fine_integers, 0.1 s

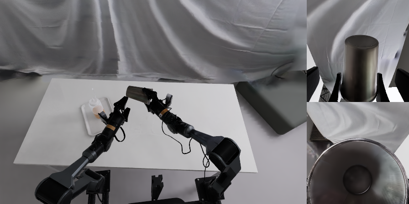R 384 71 300, 72 70 0, -1 1 -100, 83. L 327 163 293, 93 -36 1, -1 0 100, 99. Camera -126 15 1033, 54 2 -84, 5 -100 1
38392,7103,29961,-14723,6317,-6174,8335,32675,16350,29349,13581,9278,9447,9870

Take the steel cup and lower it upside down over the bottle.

38387,7095,29932,-14740,6306,-6188,4284,33220,16177,29475,13560,9319,9428,9940
